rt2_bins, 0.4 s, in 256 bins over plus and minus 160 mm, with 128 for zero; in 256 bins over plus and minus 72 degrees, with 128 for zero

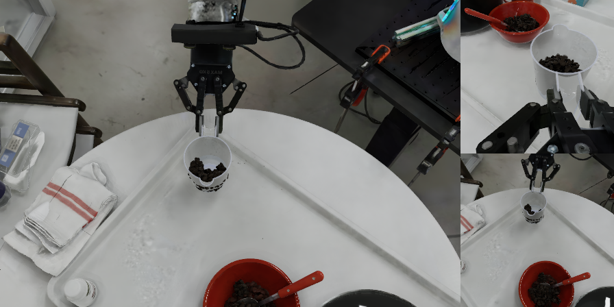R 509 -218 136, 60 58 -55, 70 -72 1, 25. Camera 740 80 831, -29 -31 -90, -73 69 0

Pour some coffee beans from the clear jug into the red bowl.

0 127 129 111 128 128 128 255
